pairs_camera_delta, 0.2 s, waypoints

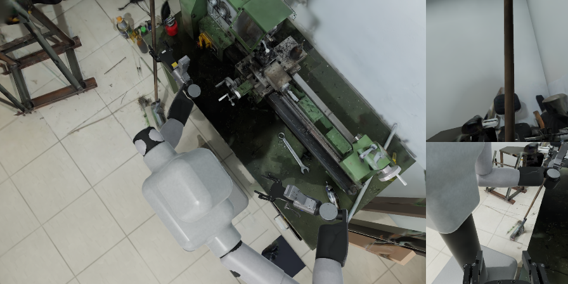R 189 166 1113, -83 -30 48, 45 -87 22, 59. L -251 -430 1264, -62 -78 -11, 73 -62 30, 52. Camera 1329, 0 -17 -99

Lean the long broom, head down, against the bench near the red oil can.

R: grip=+1 | L: position x=+6 y=+23 z=-10 rotation rx=-0.2 ry=+0.1 rz=+0.2 grip=+1
